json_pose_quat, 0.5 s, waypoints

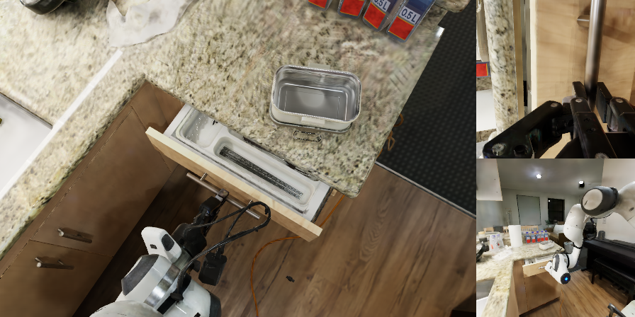R 660 190 -84, 94 -6 -33, -33 0 -95, 12. Camera 507 61 794, 27 16 -95, 50 -87 0
{"arm": {"position": [0.660, 0.190, -0.084], "rotation": [0.392, -0.563, 0.589, -0.428], "gripper": 0.012}}

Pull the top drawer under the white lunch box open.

{"arm": {"position": [0.566, 0.195, -0.086], "rotation": [0.396, -0.568, 0.590, -0.415], "gripper": 0.000}}
